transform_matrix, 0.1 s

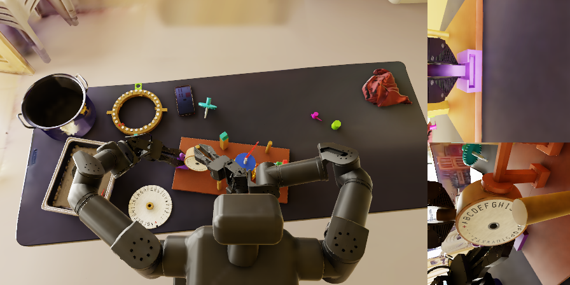R 425 137 160, 68 59 -43, -58 79 18, 18. L 419 209 45, -10 -82 -57, 99 -12 0, 16. Camera -47 52 1351, 39 2 -92, 1 -100 -2
right matrix: -0.451 -0.580 0.679 0.425 -0.126 0.794 0.595 0.137 -0.884 0.183 -0.431 0.160; gripper: 0.018
left matrix: 0.066 0.993 -0.098 0.419 0.564 -0.118 -0.817 0.209 -0.823 -0.001 -0.568 0.045; gripper: 0.016

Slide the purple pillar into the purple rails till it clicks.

right matrix: -0.451 -0.575 0.683 0.427 -0.124 0.798 0.590 0.135 -0.884 0.181 -0.432 0.158; gripper: 0.000
left matrix: 0.070 0.992 -0.103 0.419 0.557 -0.124 -0.821 0.207 -0.827 0.000 -0.562 0.046; gripper: 0.000
